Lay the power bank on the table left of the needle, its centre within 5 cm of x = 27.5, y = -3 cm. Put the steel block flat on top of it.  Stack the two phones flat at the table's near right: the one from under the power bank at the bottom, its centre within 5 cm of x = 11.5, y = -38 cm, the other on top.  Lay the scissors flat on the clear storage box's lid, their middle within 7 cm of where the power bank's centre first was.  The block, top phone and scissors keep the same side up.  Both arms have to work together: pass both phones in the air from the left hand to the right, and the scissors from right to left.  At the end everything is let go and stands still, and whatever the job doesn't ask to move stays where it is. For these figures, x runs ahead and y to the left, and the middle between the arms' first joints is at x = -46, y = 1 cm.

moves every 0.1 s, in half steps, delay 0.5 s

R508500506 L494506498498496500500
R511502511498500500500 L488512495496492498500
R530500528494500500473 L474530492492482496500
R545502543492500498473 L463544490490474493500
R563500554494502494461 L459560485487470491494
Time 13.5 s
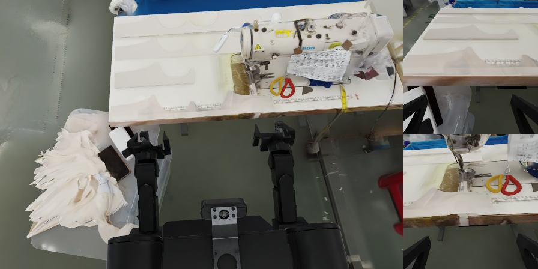C568 R559760367492537593600502507099e579771251 L449761359495538592600500506099e445771242

R565504552492500496478 L457566481482468493494
R561510552490500497466 L457568481483468491495
R567508554490502495479 L461568484485470491500e520502503
R565510554490502495469 L461568486487470491500e510502507
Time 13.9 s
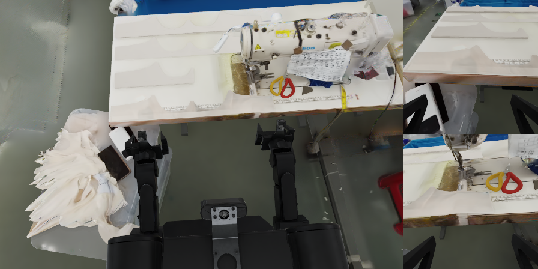C568 R561760369492539592600504507079e580771254 L445763358487540591599501514099e446771242

R565510552490502495482 L463568488486474495500
R565512550490502497486 L474552492488482497500
R567512552490502497500 L488534499494488496500
R567514552488502497500 L492524500496490496500
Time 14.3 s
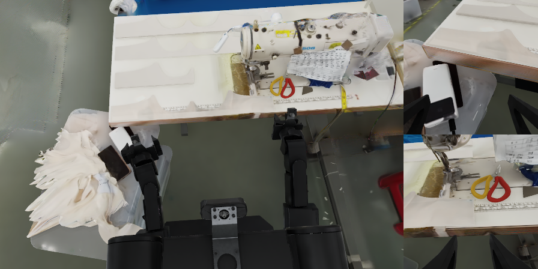C568 R571761378492544589600503507030e588768263 L436773355470548582594499535092e452772242

R567514552488502497500 L490526495496488496500e491500509
R567516550490502497500 L488524495496488496500e487500509
R563516544490502497500 L498524502494496498500
R548512529492502498500 L492514503
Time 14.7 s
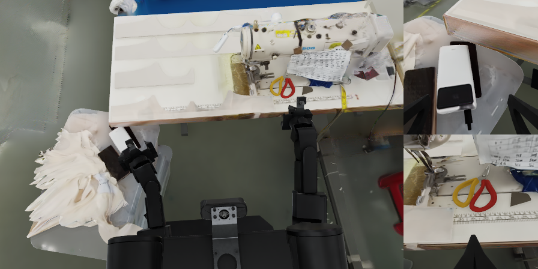C568 R581762387493550586600502507000e594764273 L429784353459555572587501549092e453772242

R541508525494502498500 L492510503498496500500
R535508524 L490508499
R536506526496500498500 L492508500e480498505
R533502520 L494508500498496500500e478498505
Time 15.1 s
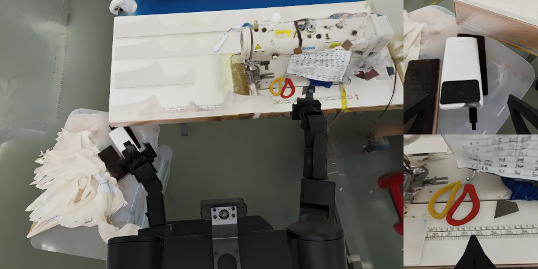C568 R591765397493556583600501507000e599759281 L427788351455558568583499556092e454772244

R525502516496500500500 L494506502
R515502511 L502504504
R515502511 L500504504
R517500511498500498500 L498506504498498500500
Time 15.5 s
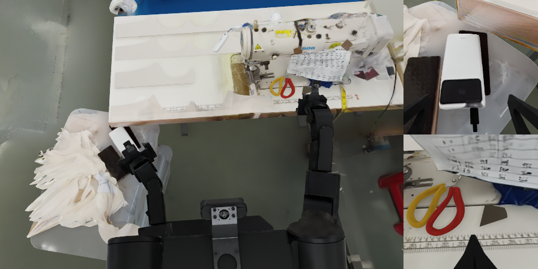C568 R598767401494558581600501506000e602756286 L426790351454559566581499558092e453772244

R521500511 L496508502
R521498513498500498500 L496508502e486498507
R519498511 L496508500498498500500e484498505
R514496507 L498506502
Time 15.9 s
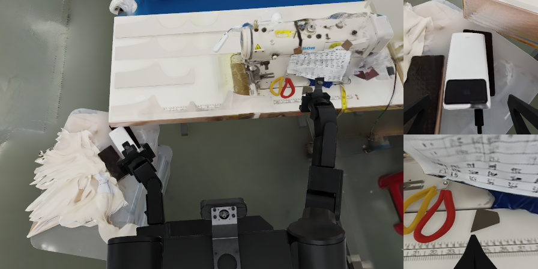C568 R600768404494560580600502506000e604754289 L425790351452560565580500559092e451772245

R510496505 L500502504
R508496502 L502502504
R510496503
R510496503
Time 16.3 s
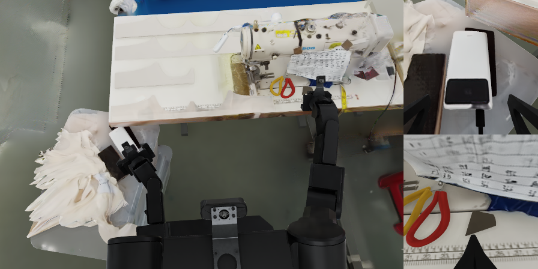C568 R602769406495561579600501506000e604753290 L424791351452560563579500561092e451772245

R508496502
R502498502
hold
hold
